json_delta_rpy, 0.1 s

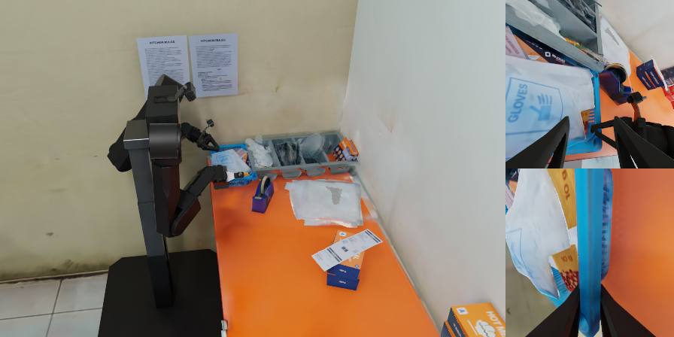R 214 136 48, 16 69 -71, 1 -72 -69, 18. L 198 252 155, 81 -40 -42, 0 -72 69, 44. Camera 120 -1542 1262, 11 82 -56, 99 -14 0

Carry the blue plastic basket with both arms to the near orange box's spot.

{"right": {"position": {"x": -2.0, "y": -4.4, "z": 0.1}, "grip": 0.00}, "left": {"position": {"x": -2.4, "y": 1.3, "z": -2.6}, "rotation": {"roll": 0.1, "pitch": 0.4, "yaw": -0.4}, "grip": 0.46}}
